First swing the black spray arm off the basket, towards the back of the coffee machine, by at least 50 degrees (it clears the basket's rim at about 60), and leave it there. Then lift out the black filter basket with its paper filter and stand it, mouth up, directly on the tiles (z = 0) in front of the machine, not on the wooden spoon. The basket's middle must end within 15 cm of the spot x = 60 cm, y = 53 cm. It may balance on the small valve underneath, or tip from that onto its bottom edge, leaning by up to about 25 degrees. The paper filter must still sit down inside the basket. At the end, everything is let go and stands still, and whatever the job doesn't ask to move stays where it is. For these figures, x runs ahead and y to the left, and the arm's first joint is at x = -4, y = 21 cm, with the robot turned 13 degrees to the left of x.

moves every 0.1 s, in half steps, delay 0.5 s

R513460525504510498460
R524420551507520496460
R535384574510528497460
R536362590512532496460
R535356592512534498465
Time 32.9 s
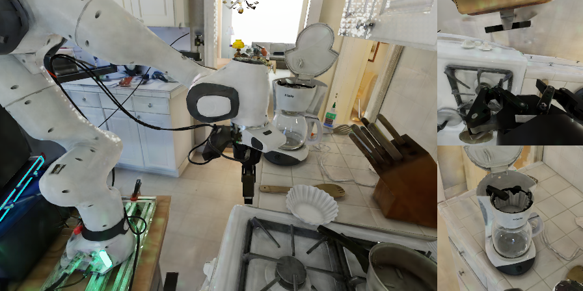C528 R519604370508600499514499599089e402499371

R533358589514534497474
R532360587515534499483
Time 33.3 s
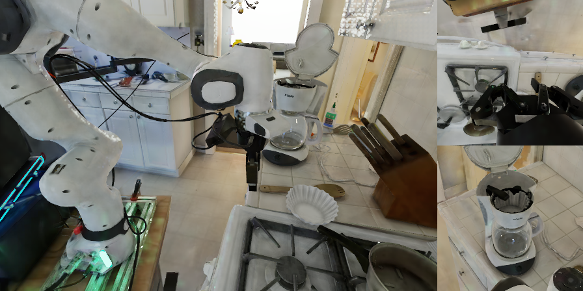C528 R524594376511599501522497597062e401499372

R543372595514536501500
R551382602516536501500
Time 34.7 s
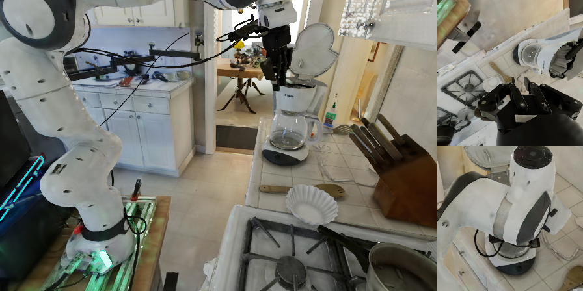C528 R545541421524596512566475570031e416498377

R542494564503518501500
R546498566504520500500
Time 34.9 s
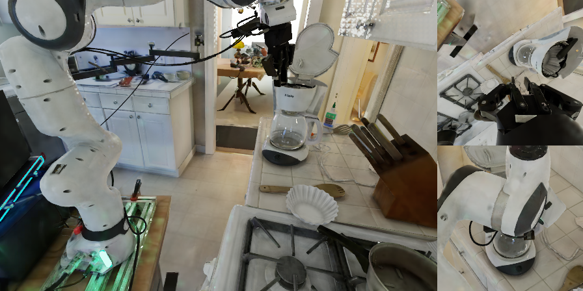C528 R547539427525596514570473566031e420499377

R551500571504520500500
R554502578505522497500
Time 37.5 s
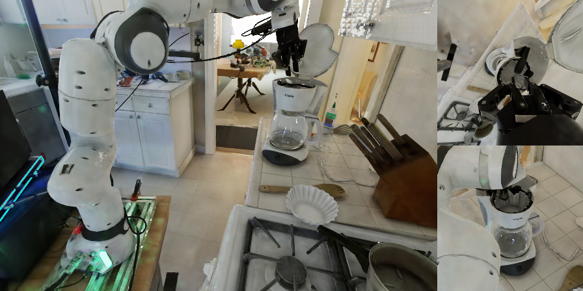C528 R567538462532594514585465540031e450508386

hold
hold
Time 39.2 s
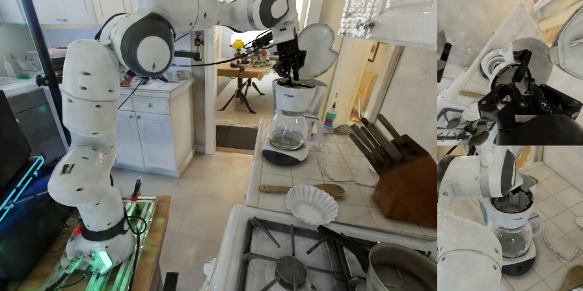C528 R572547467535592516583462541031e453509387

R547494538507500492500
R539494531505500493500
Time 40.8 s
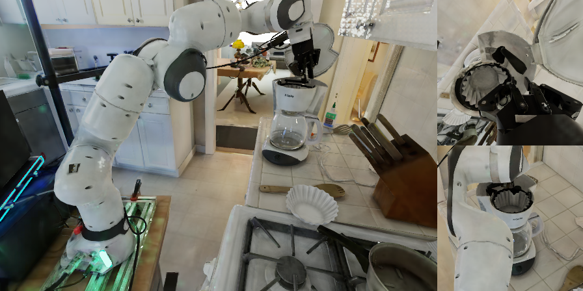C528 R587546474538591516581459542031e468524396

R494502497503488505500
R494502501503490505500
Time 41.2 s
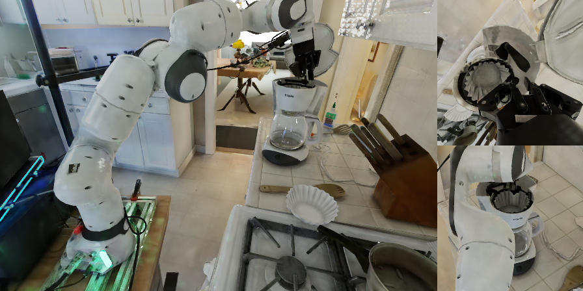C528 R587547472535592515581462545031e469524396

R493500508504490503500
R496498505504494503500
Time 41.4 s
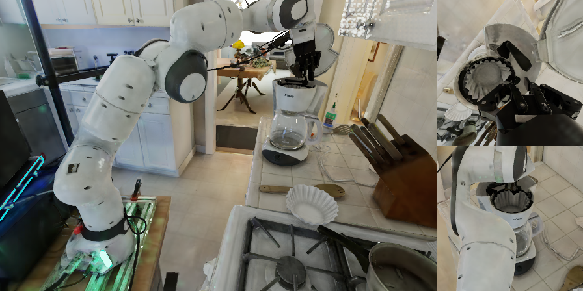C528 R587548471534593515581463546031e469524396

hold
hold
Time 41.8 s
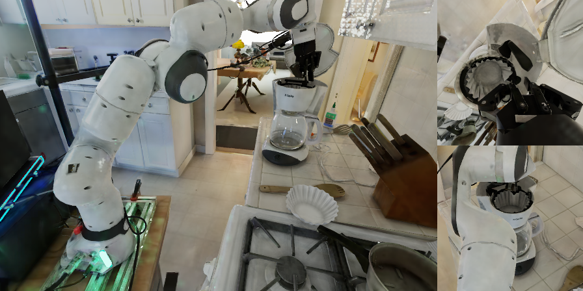C528 R586548471533593516580463547031e469524396

hold
hold
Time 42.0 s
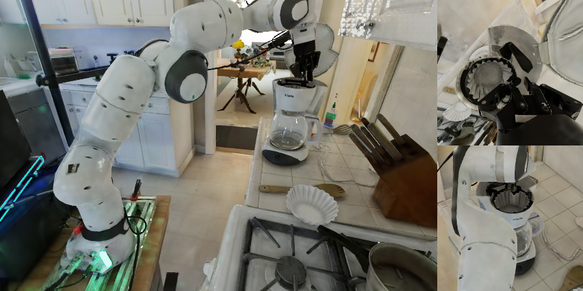C528 R586548471532593517580464548031e469524395

R503506501
R503512501
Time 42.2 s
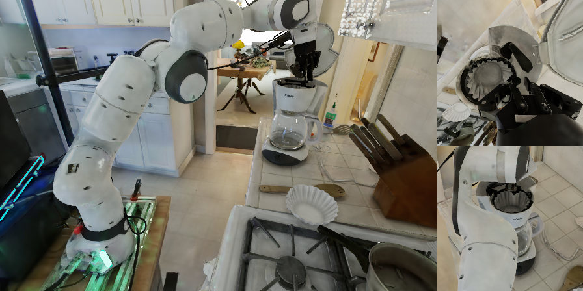C528 R586548471532593518579464549031e469524395

R504512500
R504518500
R503522501498500501500
R503522501
R505522502
R508522503
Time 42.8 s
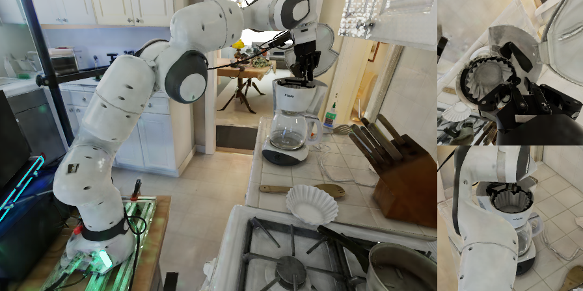C528 R586548471532593518579464549031e469524395

R510520502
R510522502498500501500
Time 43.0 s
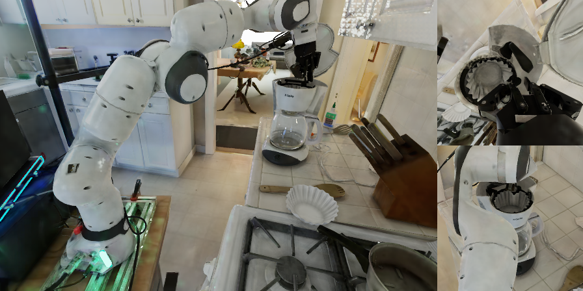C528 R586549471531593518580464549031e469525395

R512524501
R512524501
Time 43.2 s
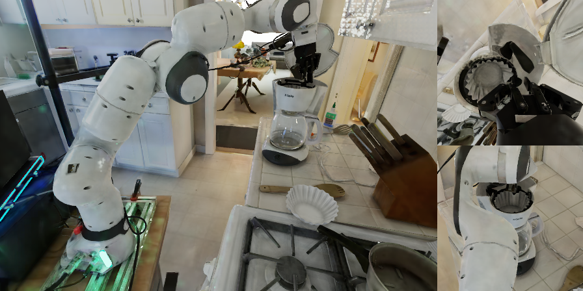C528 R586550471531593518580464549031e470525395

R512524501
R512524501
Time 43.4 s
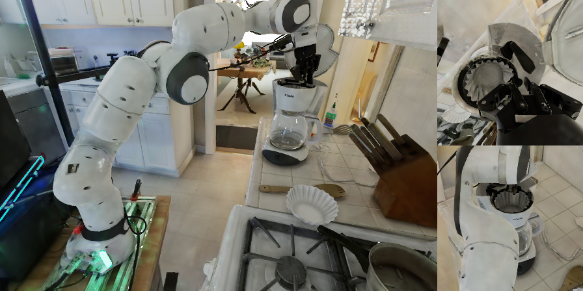C528 R586551471530594518580465549031e470525395

R510524502
R510522502
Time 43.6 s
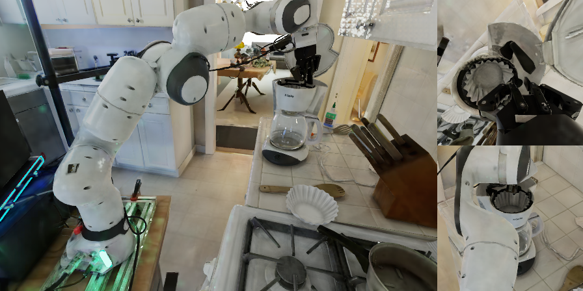C528 R586551471530594518580465549031e470525396

R509522500
R509522500
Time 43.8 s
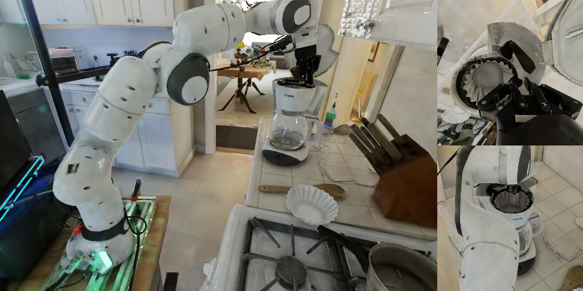C528 R586551471530594518580465549031e470526396

R506520499
R506520499
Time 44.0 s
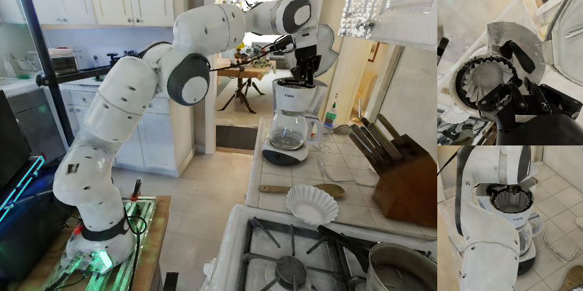C528 R587551471530594518580465549031e470526396

R506520499
R504514500
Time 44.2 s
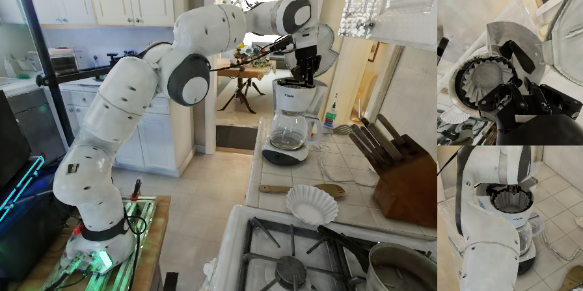C528 R587551471530594518580465549031e470526396

R503508501
R501502502497500499500
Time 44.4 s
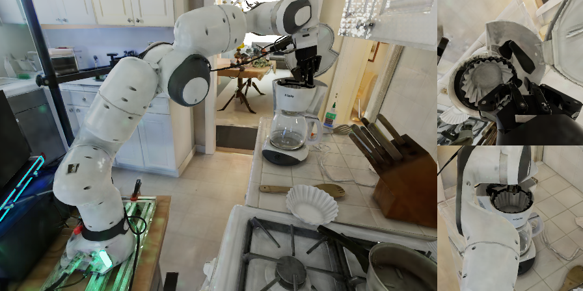C528 R587552471530594518580465549031e471526396

hold
R501492502
R500486500498500496500
R500486500e497500504
R502488499
R503494501
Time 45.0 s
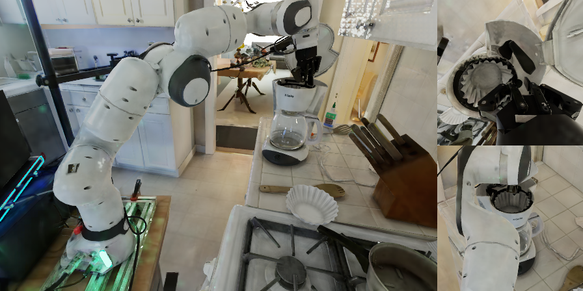C528 R587552472530594518580465549031e471527396

R503500501
R503506501
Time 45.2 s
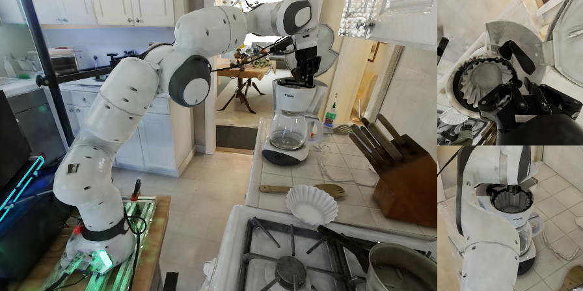C528 R587552472530594518580465549031e471527396

R505510502497502499500
R504512500e504508507
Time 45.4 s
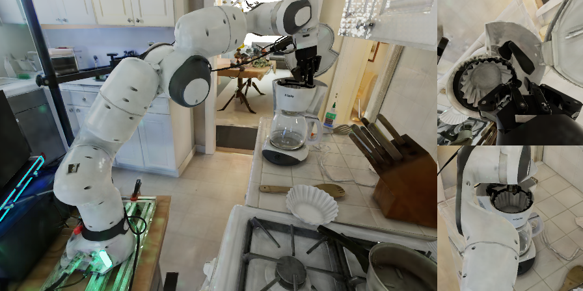C528 R587552472530594518580465549031e471527396

R506514499496502500500
R506514499e504508507
R506512499
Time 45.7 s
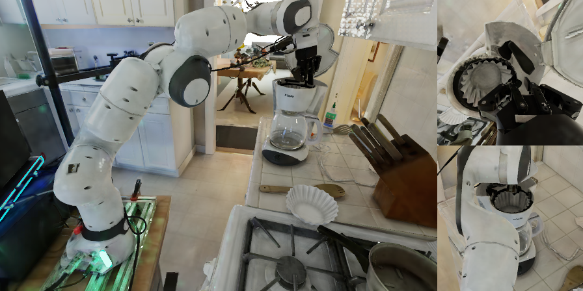C528 R587552472530594518580465549031e471527396

R505506502
R505506502
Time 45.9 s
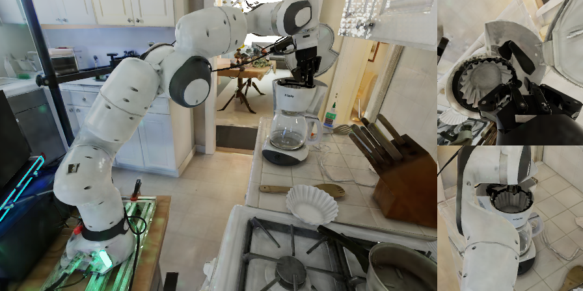C528 R587552472530594518580465549031e471527396

R505506502
R505504502
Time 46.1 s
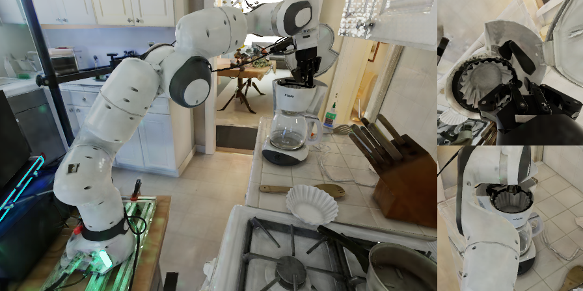C528 R587553472530594518580465549031e471527396

R505504502
R504504500
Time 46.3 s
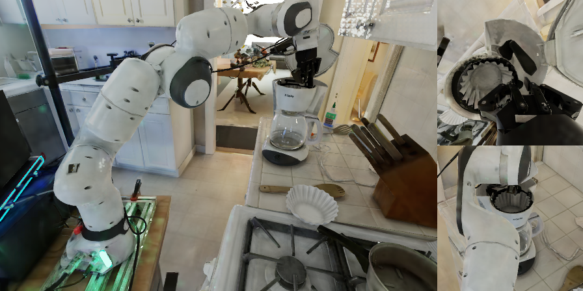C528 R587554472529594518580466549031e471527397

R504504500
R504504500
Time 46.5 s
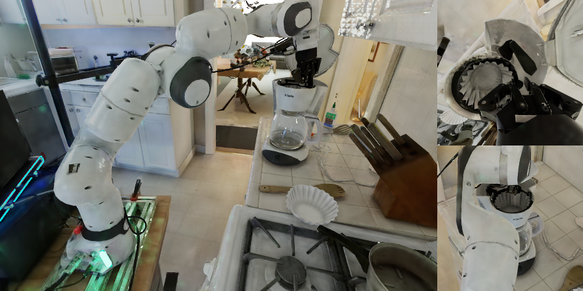C528 R587554472529594517580466549031e471528397

R504504500
R502504495499500498469
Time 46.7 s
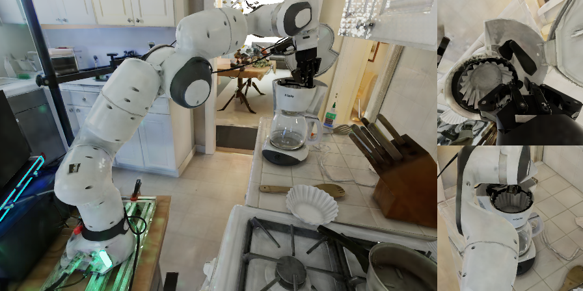C528 R587554472529594517580466549031e472528397

R497504490499500498469
R497504490501500497472
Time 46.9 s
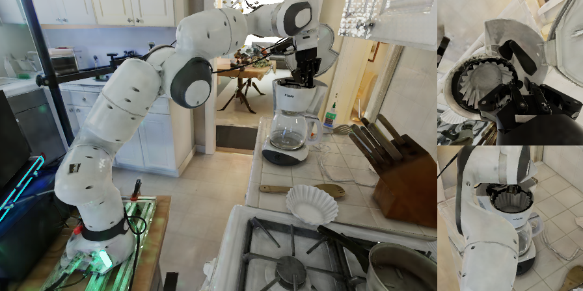C528 R587554472529594517580466549031e472528397

R498504492501500497474
R498504492501500497474
R500504491501500497474
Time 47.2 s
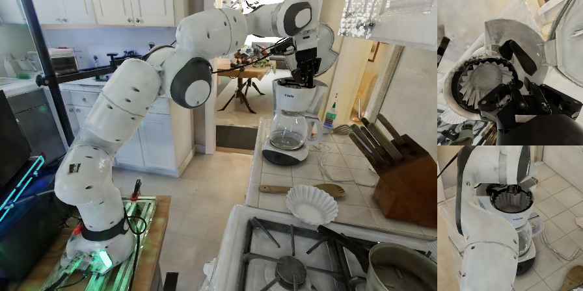C528 R587554472529594517580466549030e472528397

R500504491
R500504491
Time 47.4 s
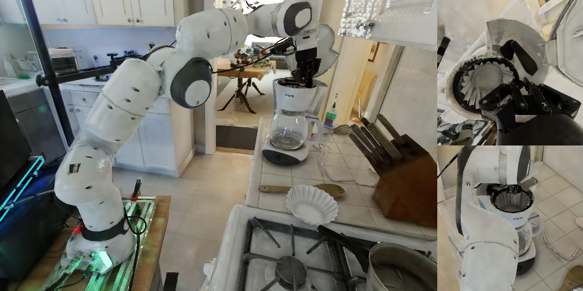C528 R587554472529594516580467550026e472528397

R500504491
R500504491
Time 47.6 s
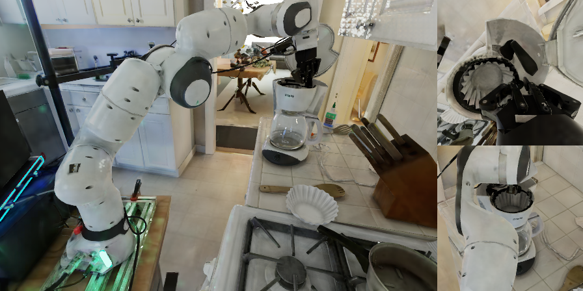C528 R587554472529594516580467550026e471528397

R500504491
R501498493
R502492495
R504488495502500495490
R504482495503500494490e488482486
R504476495503500494490
R504472495505500493490
R504466495504500491490
R504460495506500490490
R504456495506500490490
R504450495508500489490
R504446495507500487490
R504444495507500487490
R503438496509500486490
R503434496509500486490
R503440496509500486490
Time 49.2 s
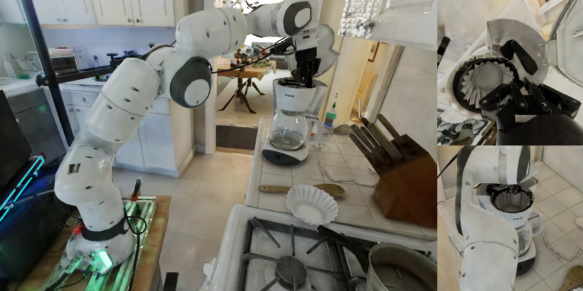C528 R587553472529594516580466550026e471528397

R501448497508500489490
R501454497506500490490
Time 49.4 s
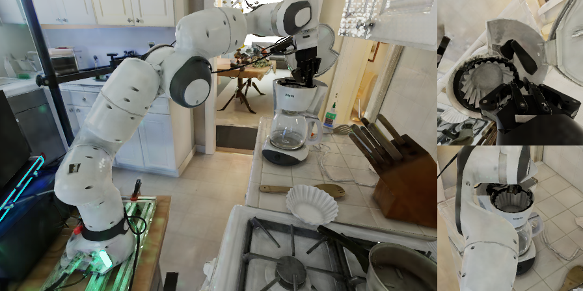C528 R587553471530594516580466550026e471527397

R500458496507500492490
R498456496507500492490
